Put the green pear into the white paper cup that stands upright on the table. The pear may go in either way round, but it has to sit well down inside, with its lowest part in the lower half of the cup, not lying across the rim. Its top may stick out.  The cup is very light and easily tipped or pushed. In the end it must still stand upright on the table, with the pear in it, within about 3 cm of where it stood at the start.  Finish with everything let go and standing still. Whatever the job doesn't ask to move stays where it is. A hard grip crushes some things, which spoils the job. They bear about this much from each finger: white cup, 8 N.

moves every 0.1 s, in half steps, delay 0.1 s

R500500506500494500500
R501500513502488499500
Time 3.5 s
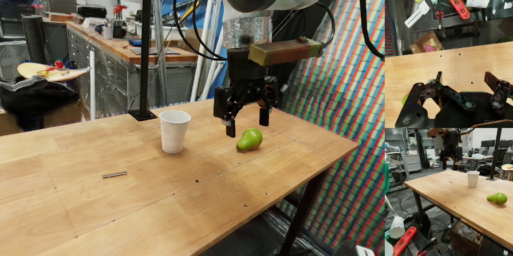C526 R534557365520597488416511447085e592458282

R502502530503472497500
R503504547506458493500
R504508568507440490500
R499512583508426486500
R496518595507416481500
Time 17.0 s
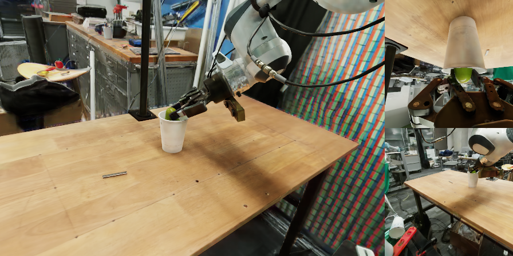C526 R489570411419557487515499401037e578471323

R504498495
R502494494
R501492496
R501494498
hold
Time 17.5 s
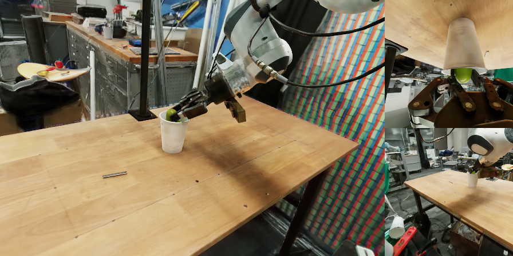C526 R490570410420558488515500401037e578470322

hold
hold
hold
R499502502500500500514
R499502502500500500512
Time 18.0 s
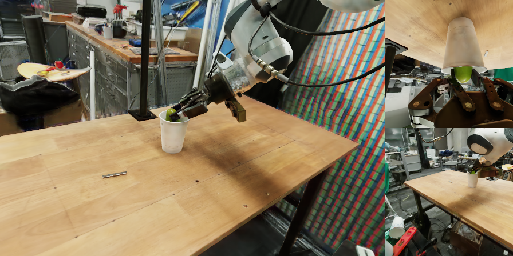C526 R490570410420558488514500401037e578470322

R499502502500500500512
R499502502500500500505
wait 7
R499490502
R502480501
R508452502
R514422502
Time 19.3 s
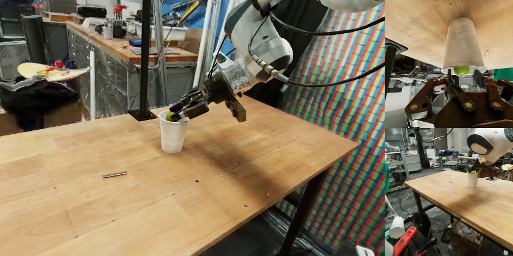C526 R490570410419558489514500401049e578470321

R536410504
R556410501
R561436498494496498500
R557462495492496498500
R540484491492496498500
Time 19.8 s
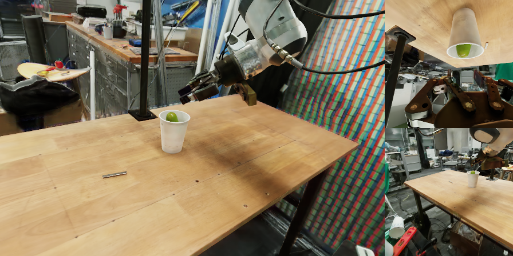C526 R496556413418557491513503401049e581466316

R524496488493496496500
R513498485493496496500
R509498484493496496500
R509498484493496496500
R511498484493496496500
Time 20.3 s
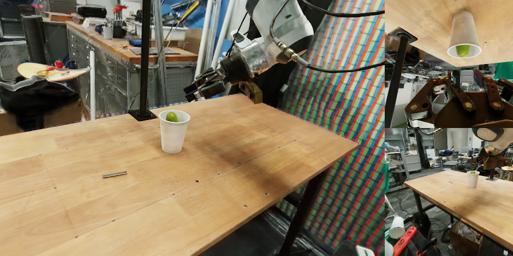C526 R499556413418557490513503401049e582466316

R510496488495498496500
R506494493
R503494497
R501496498
hold
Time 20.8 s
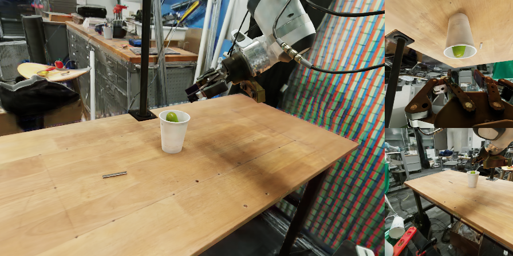C526 R500555412419558488515500401049e583466315

hold
hold
hold
hold
hold
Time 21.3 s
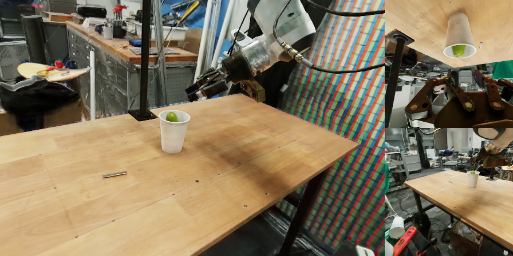C526 R500555411419558488515500401049e583466315

hold
hold
hold
hold
hold
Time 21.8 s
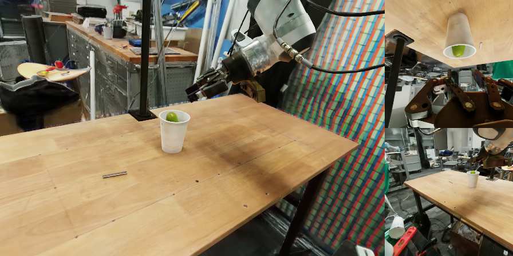C526 R500555411419558488515499401049e583466315

hold
hold
hold
hold
hold
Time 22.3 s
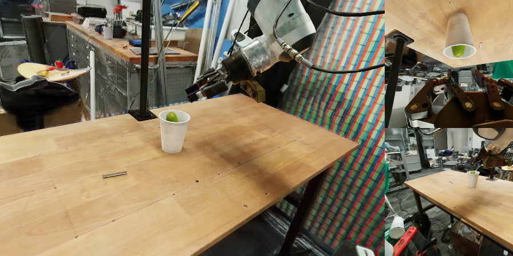C526 R500555411419558488515499401049e583466315

done
